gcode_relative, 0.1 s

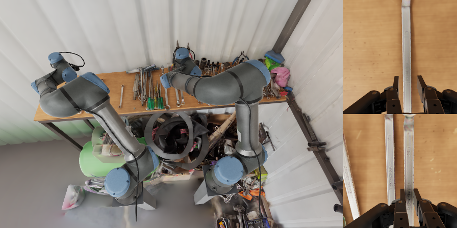R 623 -116 54, 1 0 -100, -1 -100 0, 15. L 680 596 51, 0 -1 -100, -2 -100 1, 30. Camera -177 7 1050, 51 -3 -86, -10 -99 -2

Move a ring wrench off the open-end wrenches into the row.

T1 G91 G1 X-0.3 Y-0.1 Z-6.6 A0.0 B0.0 C0.0 S0.0
T2 G91 G1 X0.0 Y0.0 Z0.0 A0.0 B0.0 C0.0 S30.2
